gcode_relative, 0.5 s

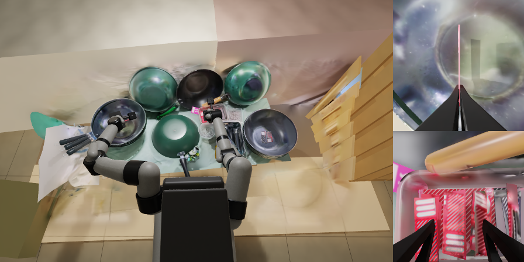R 616 -123 43, 54 6 -84, 12 -99 0, 57. L 521 446 124, 38 19 -90, -85 -31 -43, 1. Camera -157 -1 1313, 46 -2 -89, -2 -100 1

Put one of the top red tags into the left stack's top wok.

T1 G91 G1 X-0.8 Y1.0 Z-1.6 A0.0 B0.0 C0.0 S58.3
T2 G91 G1 X-0.3 Y8.7 Z-16.2 A0.0 B-0.1 C0.1 S0.0
